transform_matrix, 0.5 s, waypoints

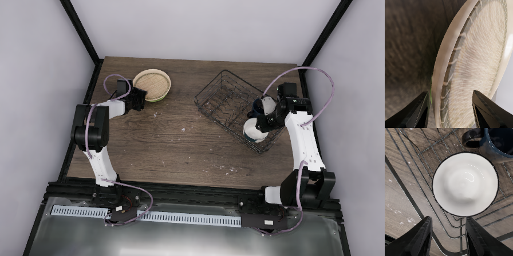R 279 -277 180, 24 21 -95, 38 -92 -10, 31. L 485 251 44, 68 -27 -68, 65 -22 73, 42. Camera -162 -30 990, 46 3 -89, 6 -100 -1
right matrix: 0.894 0.380 0.239 0.279 0.336 -0.919 0.207 -0.277 0.298 -0.105 -0.949 0.180; gripper: 0.031
left matrix: 0.346 0.649 0.678 0.485 0.938 -0.220 -0.268 0.251 -0.025 0.728 -0.685 0.044; gripper: 0.042

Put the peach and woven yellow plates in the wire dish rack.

right matrix: 0.899 0.381 0.216 0.260 0.349 -0.921 0.172 -0.273 0.264 -0.080 -0.961 0.183; gripper: 0.032
left matrix: 0.345 0.649 0.679 0.485 0.938 -0.220 -0.266 0.251 -0.023 0.729 -0.685 0.044; gripper: 0.043
